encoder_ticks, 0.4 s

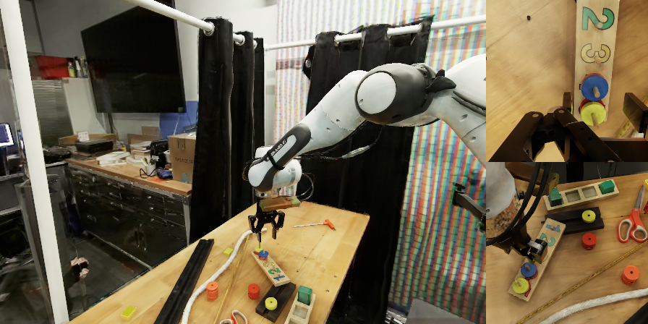R joints -19 42 9 -95 -4 133 15, 651 -122 103, -6 7 -100, 42 91 3, 52. Camera 138 476 597, 70 -67 -24, -69 -72 -3
1826,2526,2153,962,2002,3565,2217,52

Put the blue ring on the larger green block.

1821,2553,2160,999,2020,3552,2189,53
